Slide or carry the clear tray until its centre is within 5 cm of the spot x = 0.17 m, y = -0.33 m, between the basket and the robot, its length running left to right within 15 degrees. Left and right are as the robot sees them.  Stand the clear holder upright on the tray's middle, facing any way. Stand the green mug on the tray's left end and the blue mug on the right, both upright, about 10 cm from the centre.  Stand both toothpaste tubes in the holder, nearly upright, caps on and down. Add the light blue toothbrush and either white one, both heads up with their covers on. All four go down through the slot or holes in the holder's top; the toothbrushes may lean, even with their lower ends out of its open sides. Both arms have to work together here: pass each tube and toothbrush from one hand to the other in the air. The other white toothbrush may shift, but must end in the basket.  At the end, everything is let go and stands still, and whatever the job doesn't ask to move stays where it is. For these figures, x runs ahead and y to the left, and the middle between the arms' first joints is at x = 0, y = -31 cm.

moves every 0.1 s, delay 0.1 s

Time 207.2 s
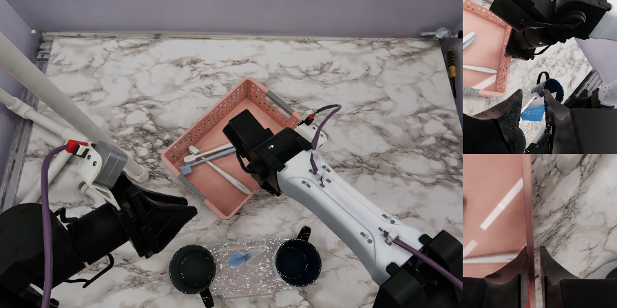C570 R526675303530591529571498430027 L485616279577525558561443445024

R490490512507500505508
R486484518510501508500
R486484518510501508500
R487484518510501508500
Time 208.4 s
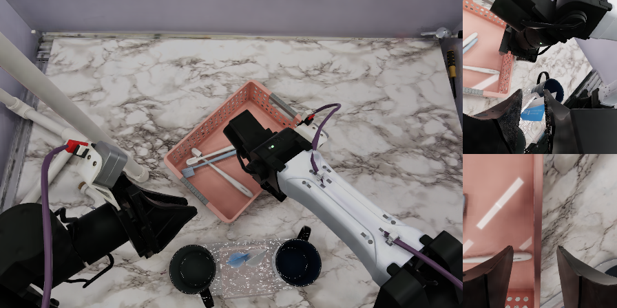C570 R525673304529591531572501431050 L485616279577525558561443445024

R508461490496501497500
R506462492497501498500
R504465494498501498500
R504479493497500498500
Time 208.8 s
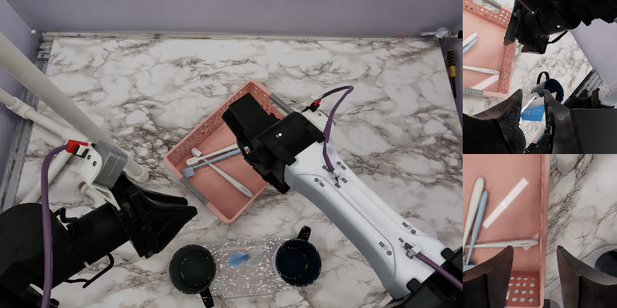C570 R524659306527590533572504431050 L485616279577525558561443445024

R506492492496501497500
R509504490494501496500
R508506490494501496500
R506506492495501497500
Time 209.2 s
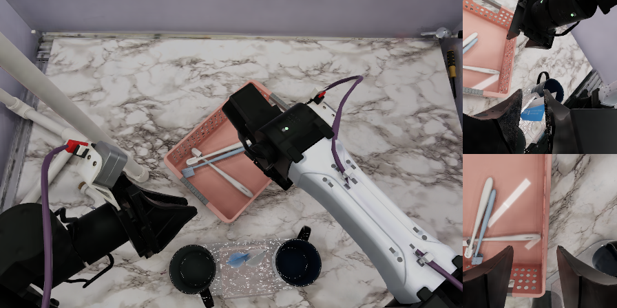C570 R524654306526590534572505431050 L485616279577525558561443445024

R504506493496501497500
R503506495497501498500
R502505497498501498500
R501505499
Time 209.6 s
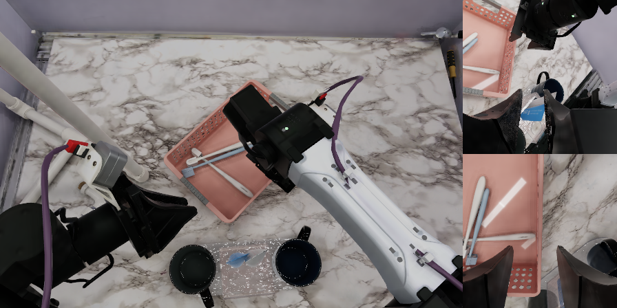C570 R525654304528591532572502431050 L485616279577525558561443445024

R501505499
R500505500
R500504501
R500504501
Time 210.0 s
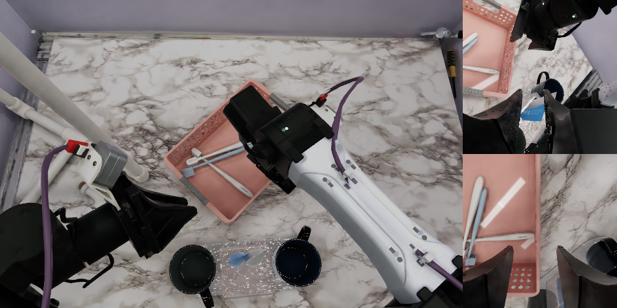C570 R525654304528591531572502430050 L485616279577525558561443445024

R500504501
R500504501
R500503501
hold
hold
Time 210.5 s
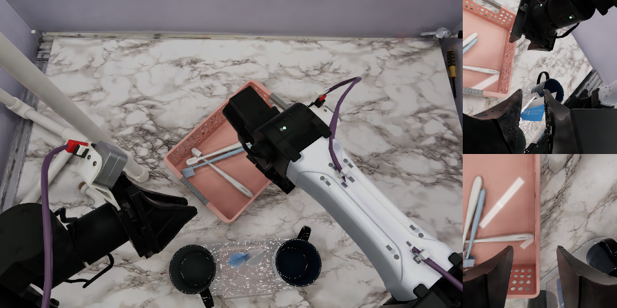C570 R525655304529591530571501430050 L485616279577525558561443445024

hold
hold
R498500504501491500481
R495499509501483499481
R493500511502476499486
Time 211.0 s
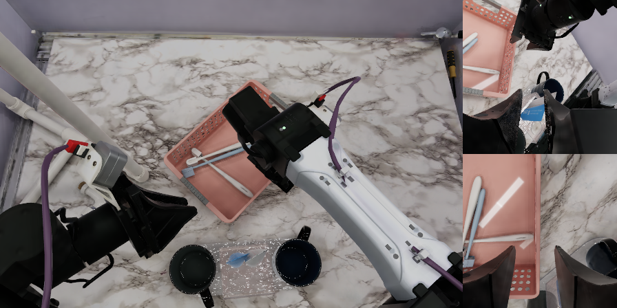C570 R525656304528591531573500432039 L485616279577525558561443445024

R492500511502471499500
R492501511501469499500
R492499510501468499500
R492495511502468500500
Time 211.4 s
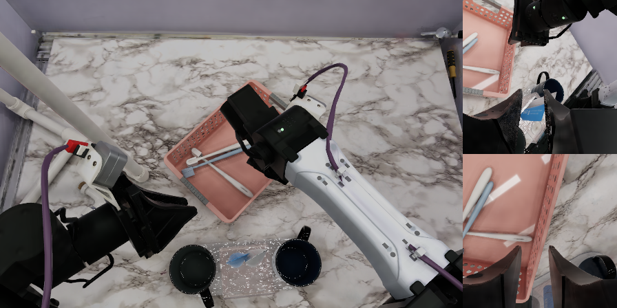C570 R523657307523590536587498450031 L485616279577525558561443445024

R494495512502468501500
R494494511503468501500
R494491512503468502500
R493489512504468502500
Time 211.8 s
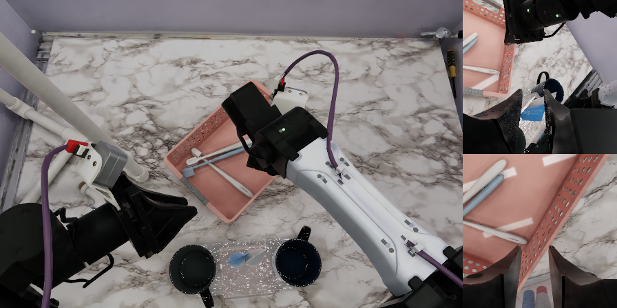C570 R522660310515591539597495476031 L485616279577525558561443445024

R492486512505468503500
R492486512505468503500
R492486511505468503500
R492486512505467504500
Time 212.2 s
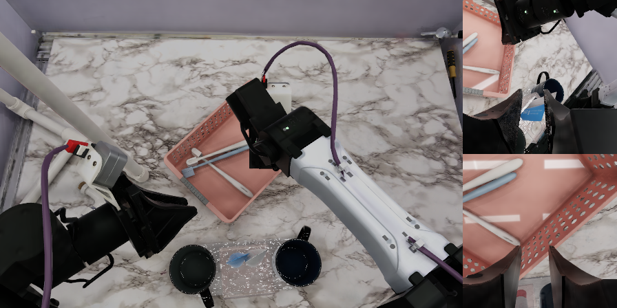C570 R521661312505591541600494503031 L485616279577525558561443445024

R492486512505467504500
R492487511505467503500
R491487511505467503500
R490488511505467503500
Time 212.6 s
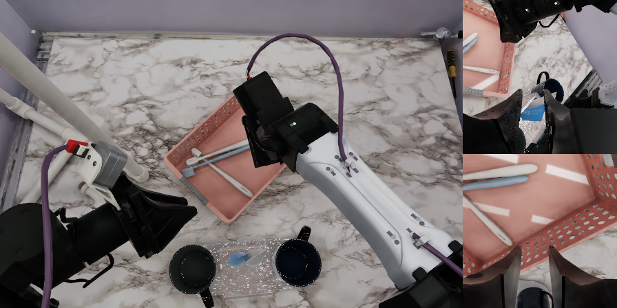C570 R520661315494591540595494529031 L485616279577525558561443445024

R489489513505467504500
R489491515505467504500
R488493516506467504500
R486496517506467504500
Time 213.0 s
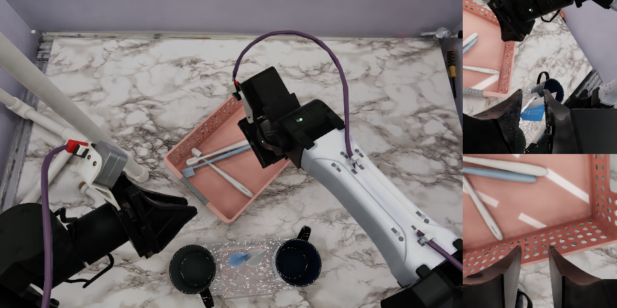C570 R520660316484592536584493554031 L485616279577525558561443445024

R486500517505466504500
R486503517504466504500
R487503516504466504500
R488504514504467504500
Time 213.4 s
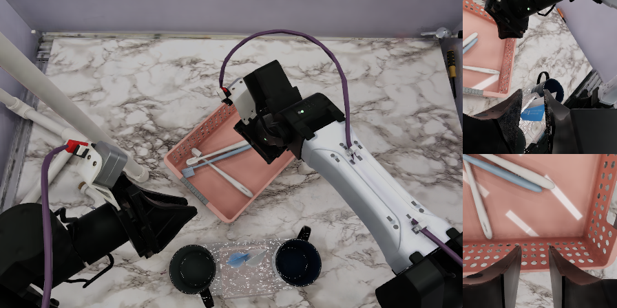C570 R519662319475592531566493575031 L485616279577525558561443445024

R488505511504466504500
R489507509503466504500
R490509508502466503500
R490509508502466503500
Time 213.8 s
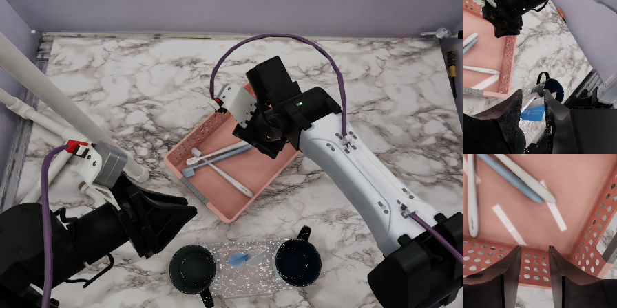C570 R518666322468592524543492590031 L485616279577525558561443445024

R491509507501467503500
R491509505501466504500
R492509504500466504500
R492509504500466504500
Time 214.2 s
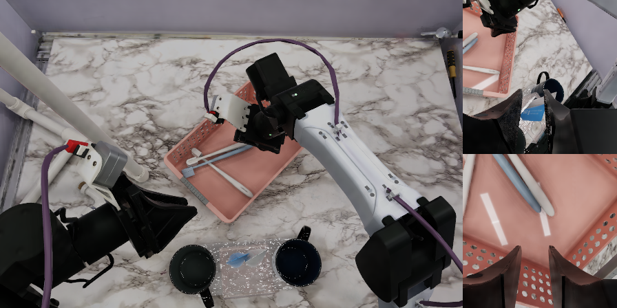C570 R517671325464592514517491598031 L485616279577525558561443445024

R492510504500467504500
R492510503500469504500
R492508502499472504500
R493505501499477504500
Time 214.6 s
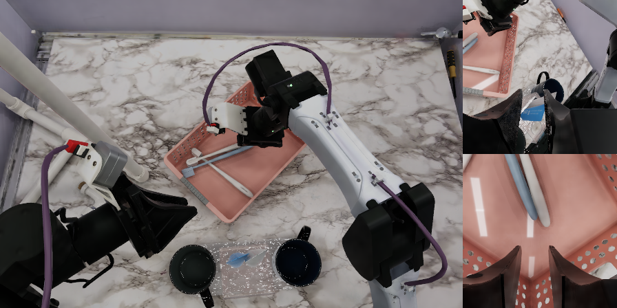C570 R517675328463593504490492599031 L485616279577525558561443445024

R493503501499481505500
R494503499498483505500
R493502501499485505500
R493503502499485505500
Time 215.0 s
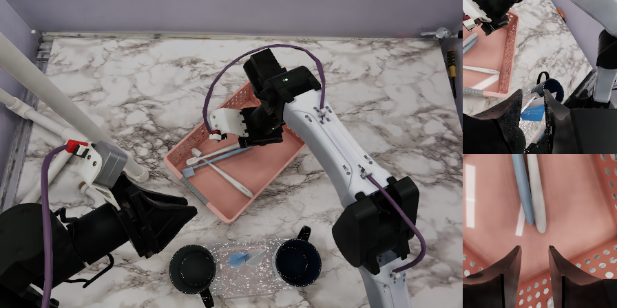C570 R516677330464593499474491596031 L485616279577525558561443445024

R494503499498488505500
R494500498498491505500
R495498496497494506500
R495496496498496506500
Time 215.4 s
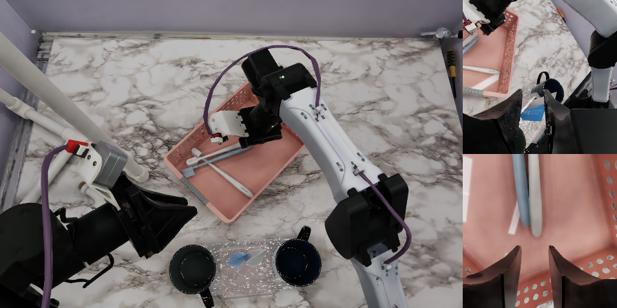C570 R516679331465594496465491593031 L485616279577525558561443445024

R495496497498496506500
R495496497498497506500
R495497497498498505500
R496497498498499504500
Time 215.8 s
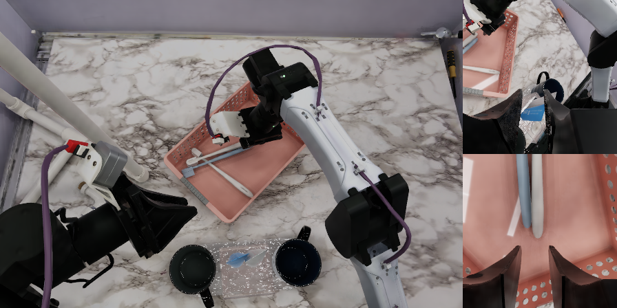C570 R515679330463593494463492593031 L485616279577525558561443445024

R496497499499499503500
R498498500
hold
R501502500
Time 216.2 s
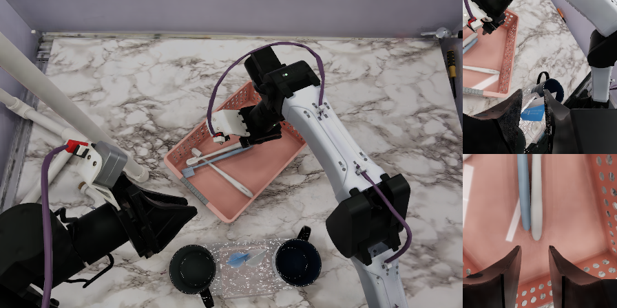C570 R514678330460591493463491592031 L485616279577525558561443445024

R501502500
R501502500
R501502500
hold
hold
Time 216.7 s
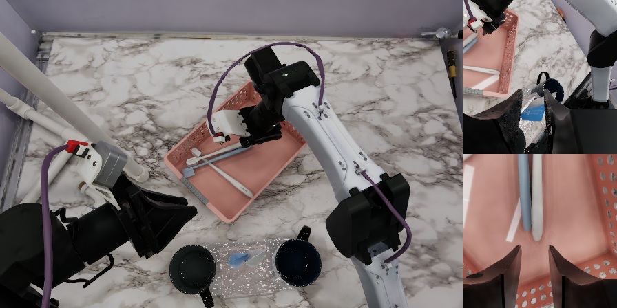C570 R514678330460591492463491592031 L485616279577525558561443445024

hold
R501506501498500501500
R501511503495500502500
R500514504496500502500
R500513504497500502500
R499510499
R497503499
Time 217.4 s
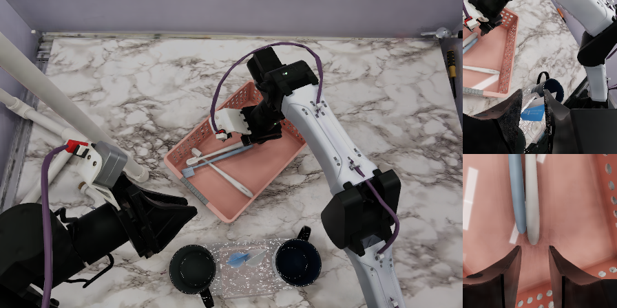C570 R515683332459591490464494593031 L485616279577525558561443445024

R496505498
R496508498
R496510498
R496510498
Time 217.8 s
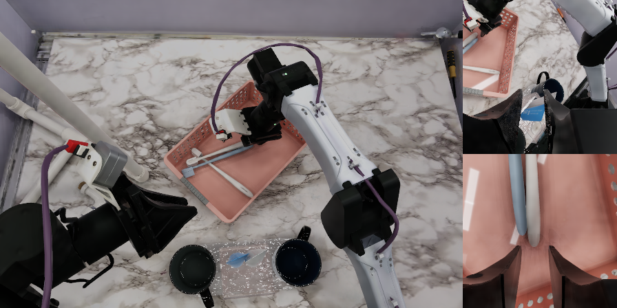C570 R515684332459590489464495593031 L485616279577525558561443445024

R496505500
R495500501
R495500501
R495500501
R495500501
R495500501
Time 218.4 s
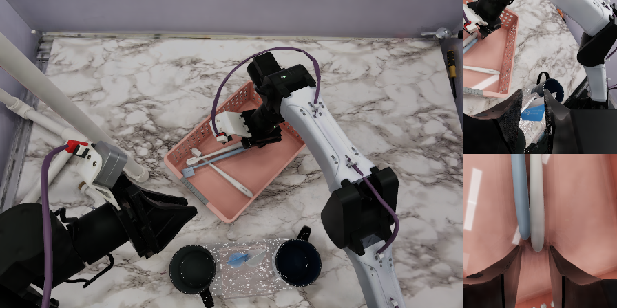C570 R515686331459590488464496593031 L485616279577525558561443445024

R495500501
R495500501
R496500502
R497500502
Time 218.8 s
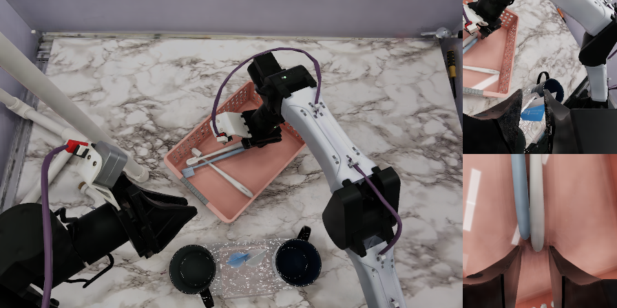C570 R515686331459590489464495593031 L485616279577525558561443445024

R498500502
hold
hold
hold
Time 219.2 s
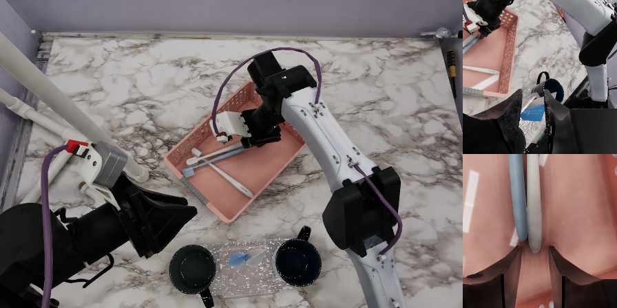C570 R515686331457590489464494593031 L485616279577525558561443445024

R498500500
R496499499
R497499499
R497499499
R497499499
R497499499
R497499499
R497499499
R497499499
R498499499
hold
R502500498
R504500497
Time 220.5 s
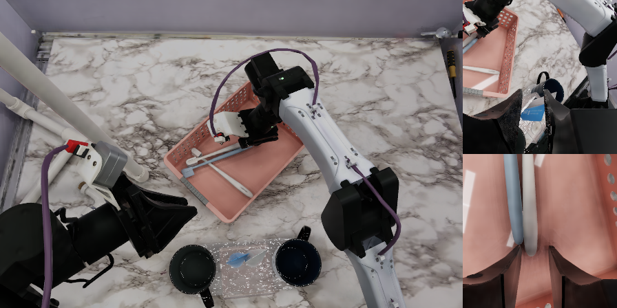C570 R513686332457590490463492593031 L485616279577525558561443445024

R504500497
R504500497
R504500497498501499469 L500500500500500500522
R504500497498501499469 L500500500500500500522
R504500497499501499481 L500500500500500500516
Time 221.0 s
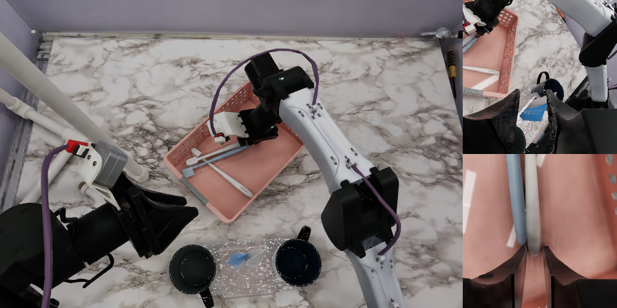C570 R513686332457590490463492593016 L485616279577525558561443445037

R504499497499501499489
R505499495498501499489
R506499494498500498489
R510492493497500498490
